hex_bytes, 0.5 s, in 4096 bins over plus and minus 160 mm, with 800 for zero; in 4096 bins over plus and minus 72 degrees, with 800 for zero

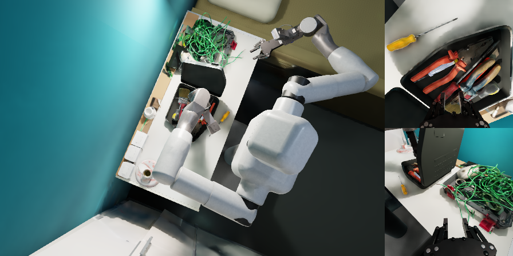R 296 1260 509, -82 50 -29, -33 0 94, 30. L 25 1317 256, -4 100 5, -85 -1 -52, 28. Camera 1397, 0 99 12, 100 0 0

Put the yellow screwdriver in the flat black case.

8008008008008008009469866E77F781E90D490894
